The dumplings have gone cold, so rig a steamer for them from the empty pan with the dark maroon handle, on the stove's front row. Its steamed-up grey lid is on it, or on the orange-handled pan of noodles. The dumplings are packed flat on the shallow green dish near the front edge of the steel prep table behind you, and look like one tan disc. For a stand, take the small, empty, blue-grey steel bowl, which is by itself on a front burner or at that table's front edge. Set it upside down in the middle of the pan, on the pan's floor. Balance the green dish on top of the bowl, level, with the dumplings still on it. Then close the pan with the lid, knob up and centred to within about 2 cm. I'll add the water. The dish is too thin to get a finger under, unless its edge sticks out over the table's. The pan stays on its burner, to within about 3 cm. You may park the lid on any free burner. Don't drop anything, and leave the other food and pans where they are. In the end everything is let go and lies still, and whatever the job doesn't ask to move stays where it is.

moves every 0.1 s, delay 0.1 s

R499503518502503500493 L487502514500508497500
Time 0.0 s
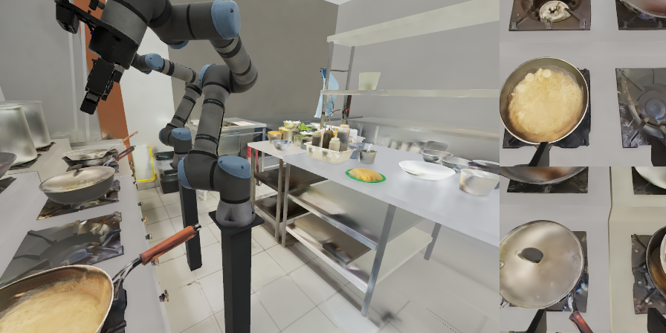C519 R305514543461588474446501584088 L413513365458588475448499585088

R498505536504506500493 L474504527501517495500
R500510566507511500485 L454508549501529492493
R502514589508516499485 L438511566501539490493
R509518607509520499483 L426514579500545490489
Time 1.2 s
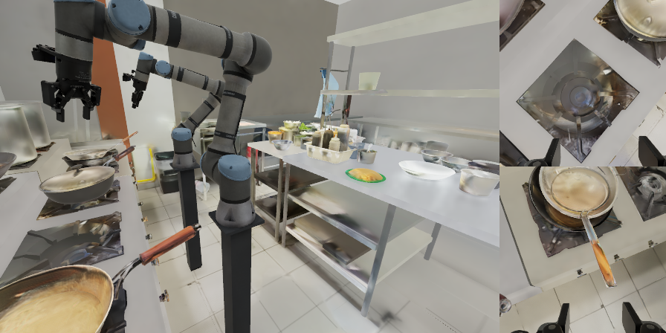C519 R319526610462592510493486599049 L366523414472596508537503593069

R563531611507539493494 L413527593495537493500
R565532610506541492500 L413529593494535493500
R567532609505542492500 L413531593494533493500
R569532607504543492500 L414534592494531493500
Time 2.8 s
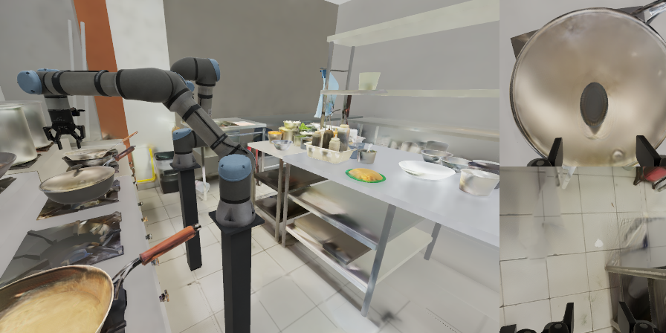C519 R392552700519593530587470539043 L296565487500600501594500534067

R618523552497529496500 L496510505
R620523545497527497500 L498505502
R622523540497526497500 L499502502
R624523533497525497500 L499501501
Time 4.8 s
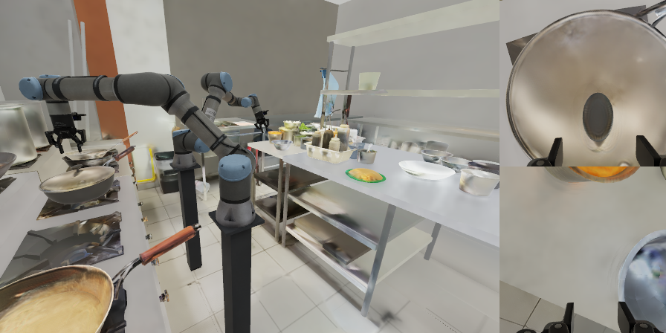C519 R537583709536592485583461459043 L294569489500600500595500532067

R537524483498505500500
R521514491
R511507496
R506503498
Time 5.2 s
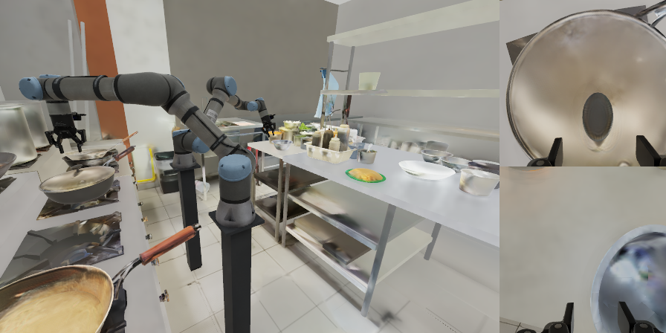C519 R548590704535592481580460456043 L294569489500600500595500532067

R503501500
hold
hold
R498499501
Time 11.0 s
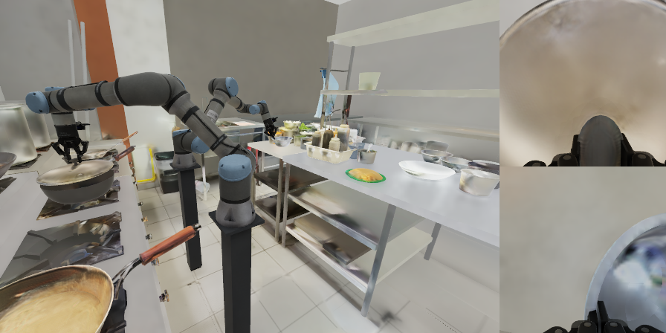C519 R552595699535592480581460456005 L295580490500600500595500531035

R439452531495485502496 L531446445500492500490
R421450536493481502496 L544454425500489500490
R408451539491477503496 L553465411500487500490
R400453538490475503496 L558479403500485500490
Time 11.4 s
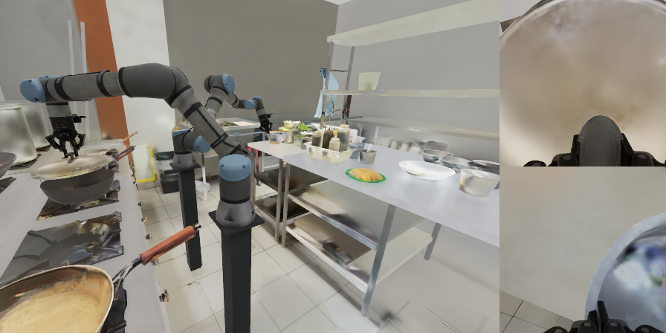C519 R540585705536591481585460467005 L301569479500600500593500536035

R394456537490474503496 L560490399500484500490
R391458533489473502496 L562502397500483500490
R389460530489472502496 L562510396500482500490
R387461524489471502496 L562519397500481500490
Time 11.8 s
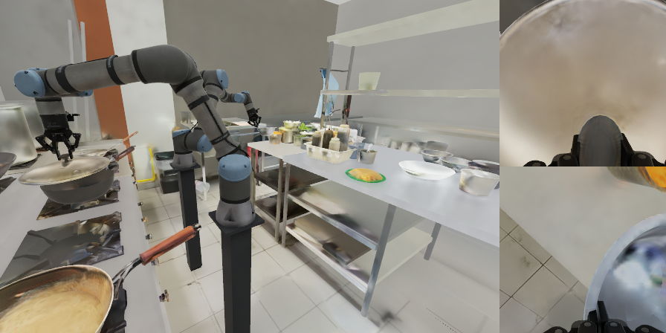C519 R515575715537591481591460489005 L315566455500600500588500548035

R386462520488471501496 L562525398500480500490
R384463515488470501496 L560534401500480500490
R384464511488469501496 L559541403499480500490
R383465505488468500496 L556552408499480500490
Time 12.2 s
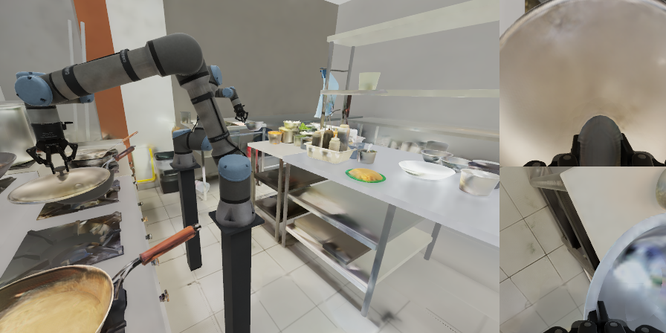C519 R484565721541589481591462518005 L331573428501600500578499563035

R383466501487467500496 L554561412499481500490
R383466495487466499496 L544569429500484500490
R384466491486466499496 L535574444500487500490
R384467485486465498496 L524570463500491500490
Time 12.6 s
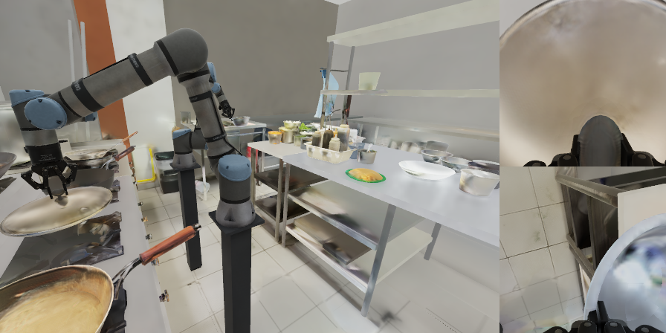C519 R456557721546587484582465546005 L343588408501600500568500574035

R385467481486464497496 L515566478500494500490
R386468475486462496496 L509556488500497500490
R387468471486461496496 L505548494
R389469465486460495496 L503538497
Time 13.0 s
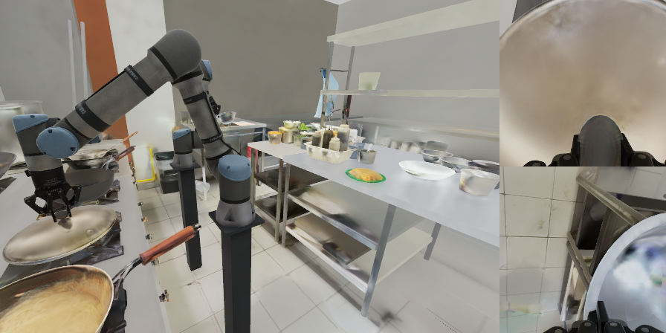C519 R432551717551585488566470569005 L346602403501600500565500576035

R390469461485459494496 L501529498
R392469456485457493496 L501520499
R394469452485456492496 L501512499
R401471450486456491496 L501508500
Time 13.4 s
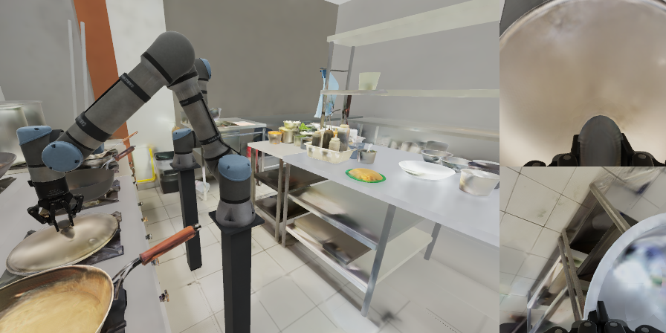C519 R401542707558581498533479592005 L346609402500600500564501577035

R500500500500500500496 L500500500
R500500500500500500496
R517505509502508502496 L502495501
R510502506502505501496 L503490502
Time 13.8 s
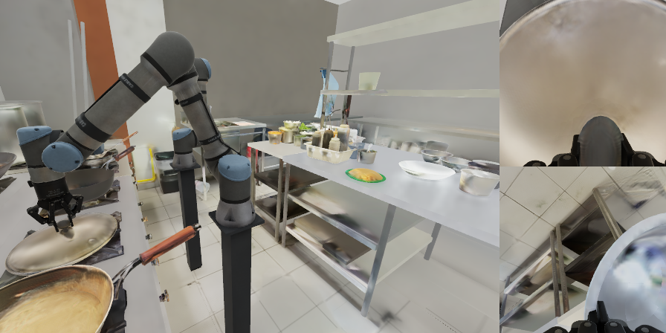C519 R394540703561580502521482596005 L346609402500600500564500577035

R503500502 L503491502
L502491501
L501493501
R487494494499494499496 L500496500
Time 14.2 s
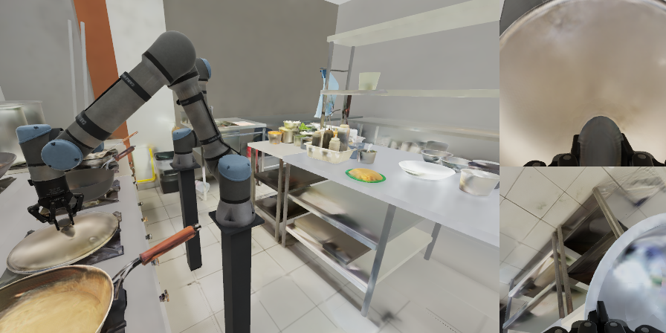C519 R395541704560580501524481595005 L347607403501600500564499577035

R474489486497488498496 L500497500
R455483474494479495496 L500498500
R440480464491471493496
R435480459490467492496
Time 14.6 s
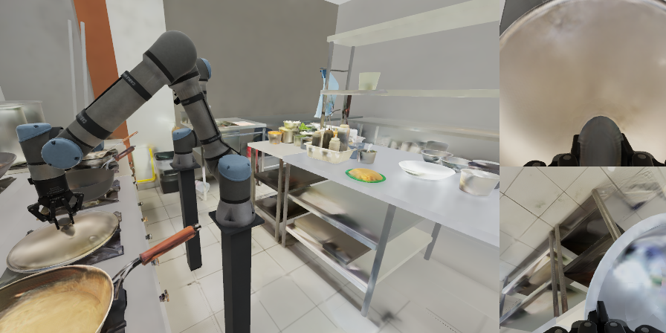C519 R390539702561579504516483597005 L347607403501600500564500577035

R434481457490466492496
R451486467492474494496
R467490477495482495496
R482494486497490497496
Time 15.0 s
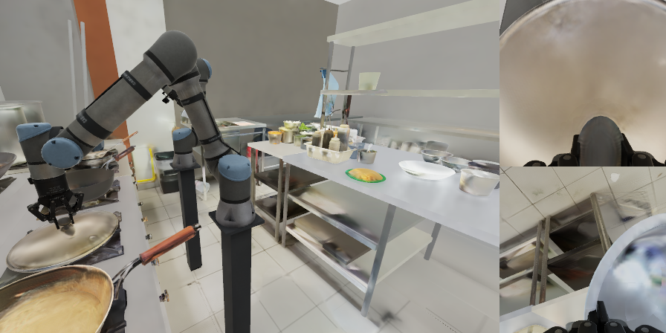C519 R375534693563576514489490599005 L347606403501600500564500577035

R491497493498495498496
R496499496
R499499498
hold
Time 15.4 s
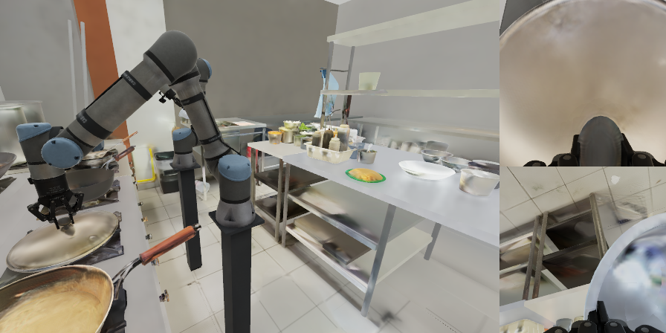C519 R371533690564575517483493598005 L347606403501600500564500577035

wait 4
L500501500
L500502500
L500502500
L500503500
L500504500
L500504500
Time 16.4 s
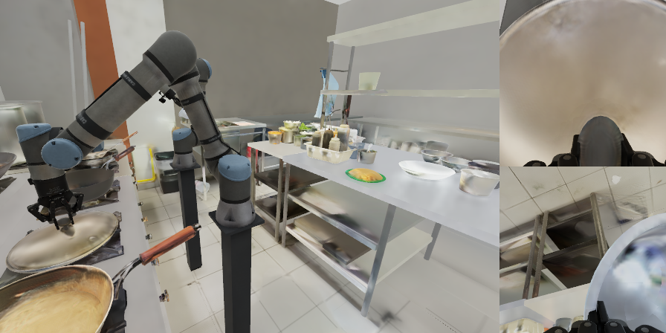C519 R372533690564575517483493598005 L346607403500600500564500577035

L501504501
L501504501
L501504501
L501504501
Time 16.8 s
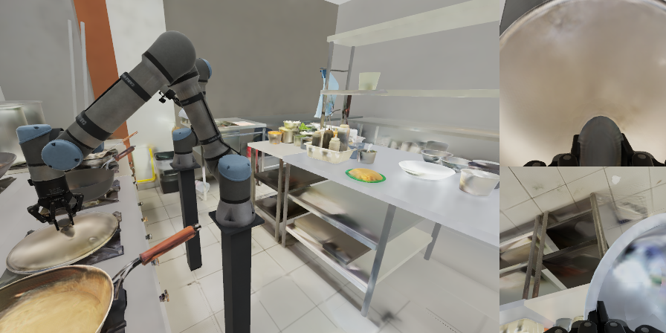C519 R371533690564575517483493598005 L346608403500600500564500577035

L501504500
L501504500
L501504500
L501504500
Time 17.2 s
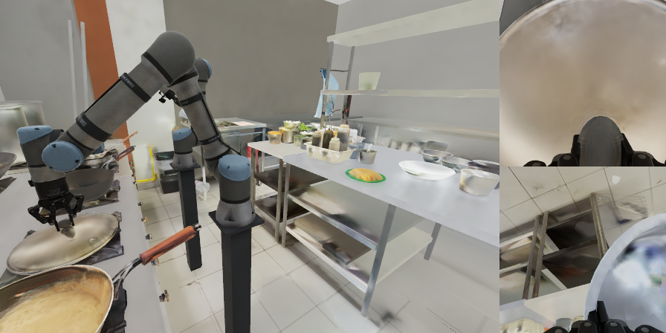C519 R371533690564575517483493598005 L346609403500600500564500577035

L501504500
L501504500
L501505501
L500500500
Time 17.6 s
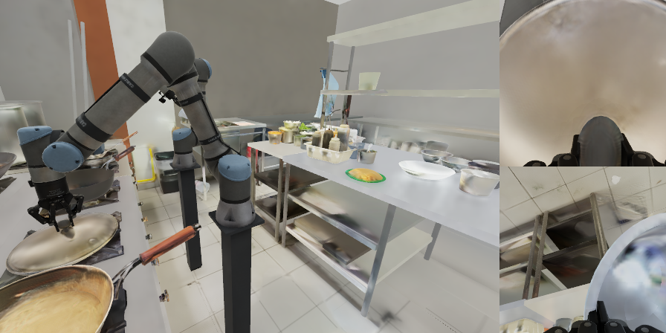C519 R371533690564575517483493598005 L346609402500600500564500577035

hold
L501499500
L501498500
L501498500
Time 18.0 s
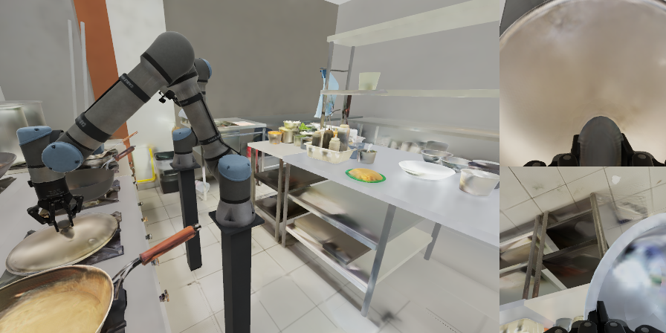C519 R371533690564575517483493598005 L346609402500600500564500577035

hold
hold
hold
R483497490496489496496 L500499500500500501531
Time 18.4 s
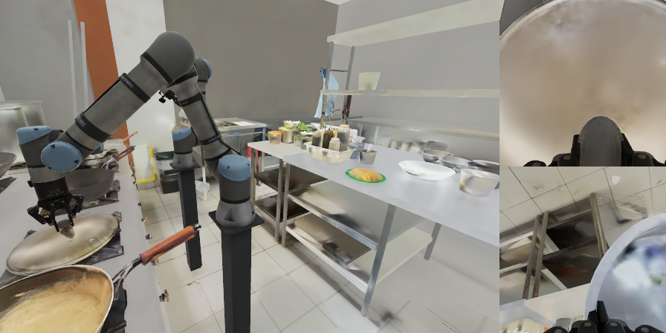C519 R371533690564575517483493598005 L346609403501600500564500577035

R467493480492478491496 L500498500500500501531
R443487461488464485496 L500496500500500501531
R424482445486453481496 L500494500500500501531
R413478430486444478496 L501479501500500500528
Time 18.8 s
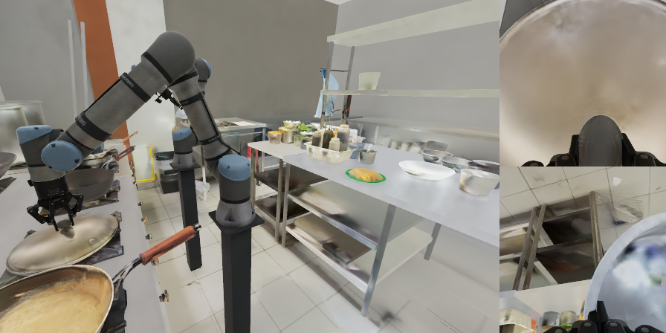C519 R364532686566572523468500595005 L346608402500600500564500577046

R408477419487439476496 L502464502500500500512
R411477410489437475496 L509450522500502500500
R414478405491435474496 L515440541500504501500
R419480400494435473496 L528439571500507501500
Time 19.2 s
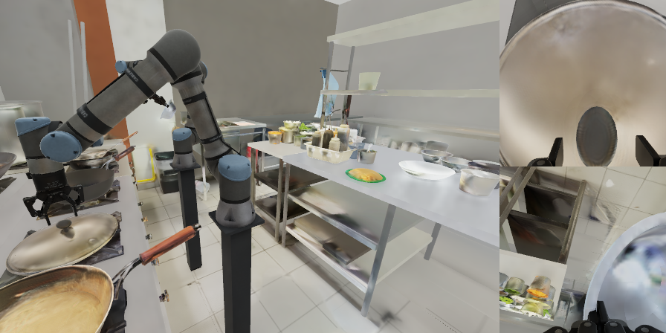C519 R343527668562564546429519568005 L346601404499600500565501576066

R422481396496435473496 L540441595500510502500
R426484391499436472496 L555448611500512502500
R429487387502437471496 L566453619500514502500
R432491384504439471496 L578459620500514502500
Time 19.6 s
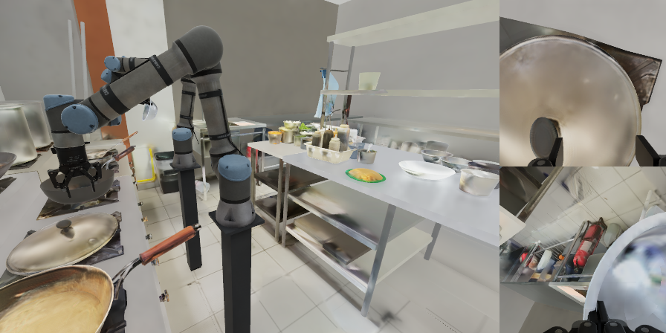C519 R323522643542554573411540522005 L354586424497600500570502571066

R434494381507442471496 L586463618500515503500
R438499378509447472496 L595467613501515503495
R440503376511451473496 L602469609501516503495
R445507373512456474496 L609471602502516503495
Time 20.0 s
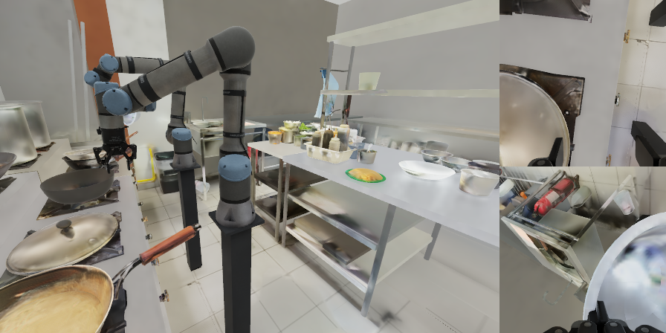C519 R307521615514544589422561482005 L373576452495600500578504562066

R448510371513460475496 L615473596502517503490
R454514369514464476496 L621474590502518503500
R459518368515466478496 L625475584503519503500
R466521367516469479496 L629476579503522503500
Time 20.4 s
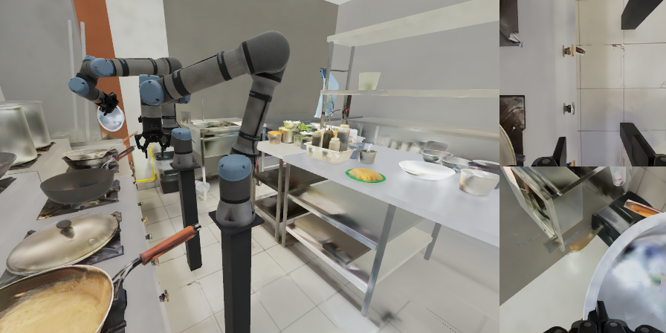C519 R294523585490534594446577466005 L400568477492600502586506551059

R472524366516470480496 L631476576504523503504
R480528365517472481496 L632478574504527503505
R487531365517473482496 L633479573505529502505
R495535366518474483496 L633481573505532501505
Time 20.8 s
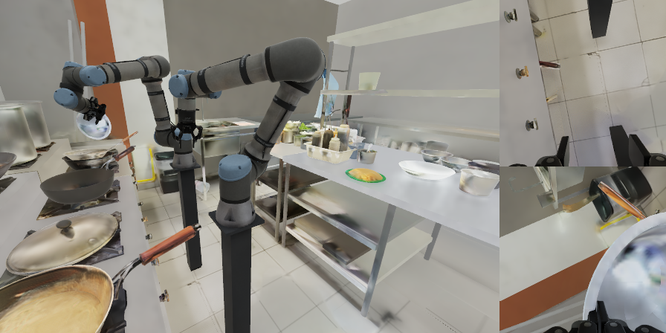C519 R286528553471524593469589467005 L430562496490599507594507534057

R502539367518475484496 L633482574506534501500
R510546370519476484496 L633485575506535500500
R516552374520476485496 L634486575506535500500
R518562394519480486496 L635489574505535499500
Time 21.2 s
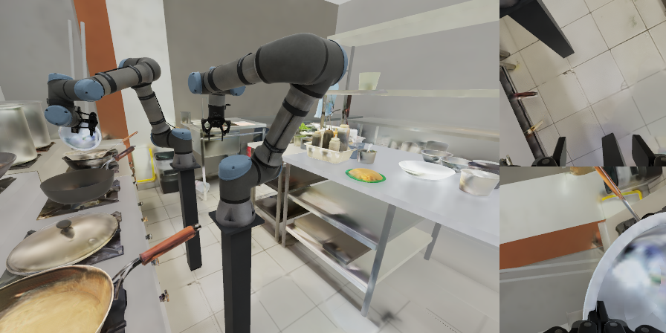C519 R286537522455516588489597476004 L462557514491599515599508507061

R518569413519483487496 L638491571505534498500
R513572443514488491496 L641494566504533498500
R508573466509492494496 L643496561504532497500
R504572483505496497496 L646498553503530497500
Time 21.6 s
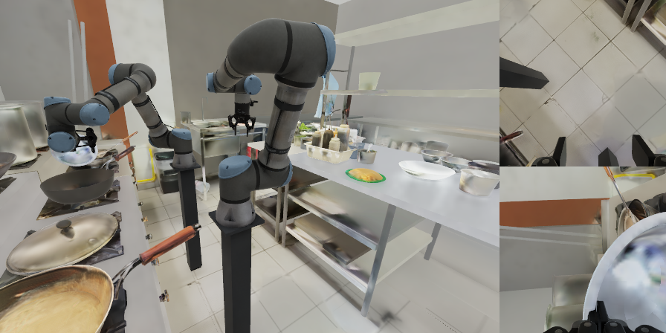C519 R290552500443509582501600490005 L494555532497598521598507479061

R501571494503498498496 L648500547503529497500
R500554498 L651502538503527497500
R499537500 L653503531502526497500
R500521501 L654505522502525497500
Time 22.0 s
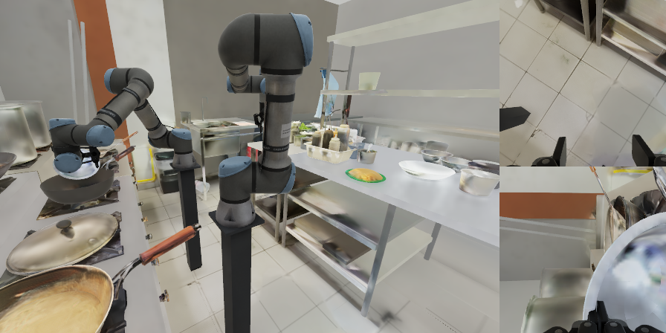C519 R290568497441507581504600494005 L528554544505597523590506456061

R500511501 L655506515502524497500
R500504501 L656508505501523497500
L656510497501522497500
R500497500 L655512487501521496500
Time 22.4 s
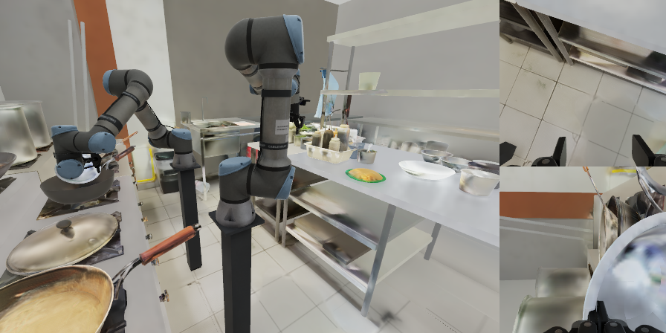C519 R290573497441507581504600494005 L565554549512596523579505439061

R500496500 L654514479500520496500
R500496500 L652517469500519496500
R500496500 L650519462500518497500
R500497499 L646525454500518497500
